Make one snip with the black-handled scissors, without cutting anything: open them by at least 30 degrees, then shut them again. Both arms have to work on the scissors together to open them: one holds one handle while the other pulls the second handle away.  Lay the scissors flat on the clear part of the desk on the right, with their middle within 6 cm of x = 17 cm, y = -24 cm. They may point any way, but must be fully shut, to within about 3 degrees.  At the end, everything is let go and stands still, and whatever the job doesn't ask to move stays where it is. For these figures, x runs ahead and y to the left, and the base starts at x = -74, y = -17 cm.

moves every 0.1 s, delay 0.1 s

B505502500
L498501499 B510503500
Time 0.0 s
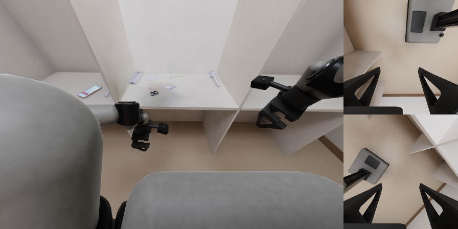C545 R578567318501596527578483560089e608498237 L467614322500600498502498400089e412526271

L498501499 B514505500
B517506500
B518507500
B518507500
B518507500
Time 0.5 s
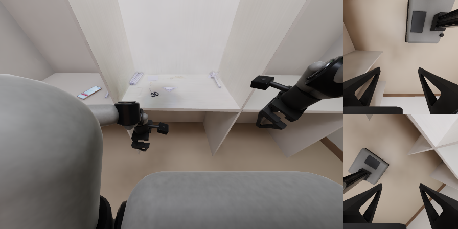C545 R578570314501596527578483560089e608501233 L467617319500600498501498400089e413528268

B518506500
B518506500
B518506500
B518507500
B518507500
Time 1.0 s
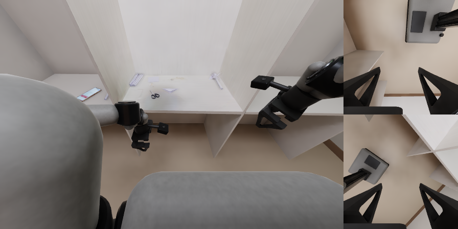C545 R577572320501596527578483560089e607503239 L466619324500600498502498400089e411530273

B518507500
B518507500
B518506500
B518506500
B517506500
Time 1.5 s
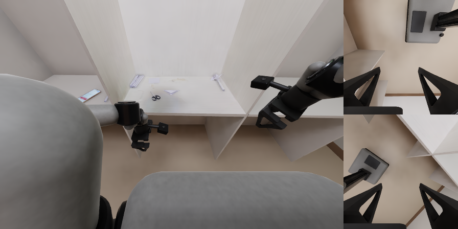C546 R583570314501596527579483559089e612500233 L472616319500600498501498400089e417528268

B517507500
B517507500
B518507500
B518507500
B518506500
